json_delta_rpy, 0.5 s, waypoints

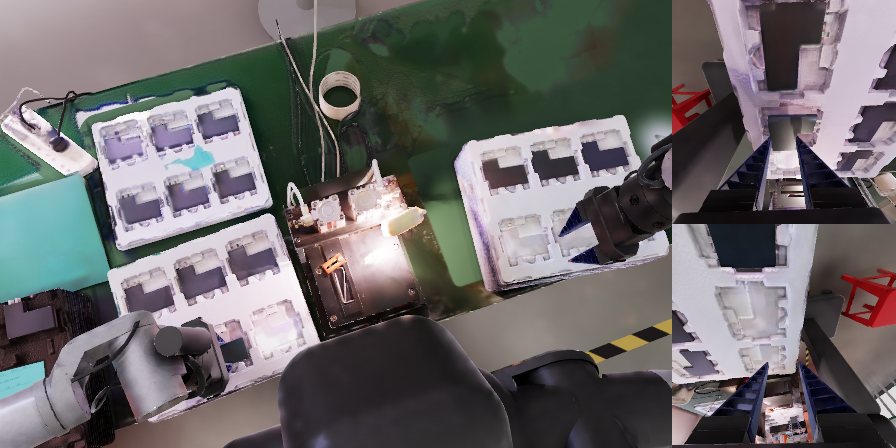R 195 -450 160, -6 27 -96, -99 10 9, 45. L 211 175 118, 0 -12 -99, 100 4 0, 37. Camera 129 -1 1085, 24 -8 -97, -31 -95 0

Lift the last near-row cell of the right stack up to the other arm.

{"right": {"position": {"x": 0.3, "y": -160.1, "z": -13.4}, "rotation": {"roll": -11.1, "pitch": -3.8, "yaw": -1.2}, "grip": 0.43}, "left": {"position": {"x": 0.1, "y": 0.0, "z": 0.0}, "rotation": {"roll": 0.0, "pitch": 0.0, "yaw": 0.1}, "grip": 0.21}}
